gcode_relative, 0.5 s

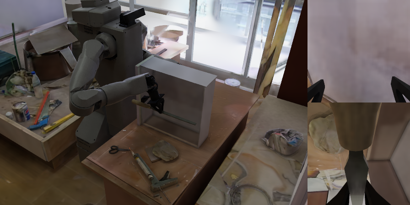R 416 -115 248, 36 9 -93, -6 100 8, 19. L 366 177 261, 48 -88 -4, -88 -48 0, 89. Camera 1199 -1331 1299, -47 68 -56, 82 57 0

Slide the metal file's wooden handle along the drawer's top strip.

T1 G91 G1 X-0.8 Y11.0 Z-120.9 A-2.4 B0.2 C0.7 S0.0
T2 G91 G1 X0.0 Y0.0 Z0.0 A0.0 B0.0 C0.0 S89.9
